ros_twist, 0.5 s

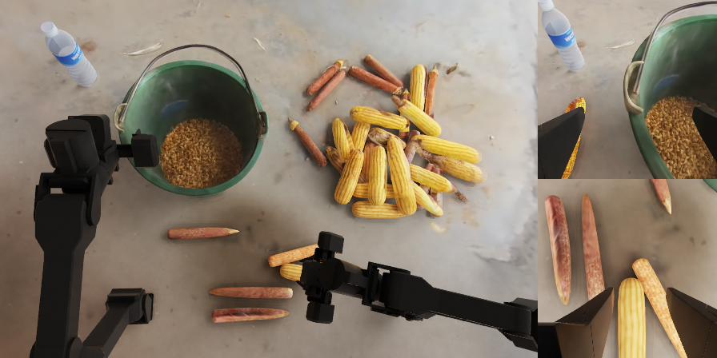R 77 -55 138, 14 54 -83, 98 -22 2, 42. L 355 341 285, 77 1 -64, 1 -100 0, 86. Camera 90 103 954, 25 -10 -96, -2 -100 10

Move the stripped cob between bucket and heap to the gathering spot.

right_twist: {linear: {x: 0.175, y: -0.076, z: 0.133}, angular: {x: -0.50, y: 0.18, z: -0.42}}
right_gripper: {position: 0.047}
left_twist: {linear: {x: 0.000, y: 0.000, z: 0.000}, angular: {x: 0.00, y: 0.00, z: 0.00}}
left_gripper: {position: 0.086}
